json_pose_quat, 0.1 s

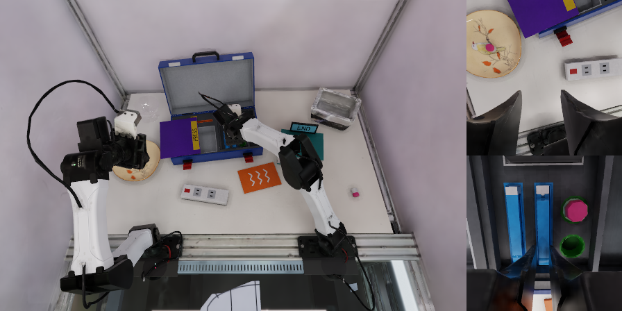R 415 19 57, 54 6 -84, 12 -99 1, 11. L 217 304 287, 68 -18 -71, -25 -97 0, 42. Camera -179 -3 962, 50 3 -86, 0 -100 -3
{"right": {"position": [0.415, 0.019, 0.057], "rotation": [0.015, -0.957, -0.059, -0.284], "gripper": 0.011}, "left": {"position": [0.217, 0.304, 0.287], "rotation": [0.047, 0.918, -0.118, 0.376], "gripper": 0.042}}

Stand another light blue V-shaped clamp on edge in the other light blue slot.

{"right": {"position": [0.414, 0.019, 0.053], "rotation": [0.013, -0.962, -0.056, -0.266], "gripper": 0.000}}
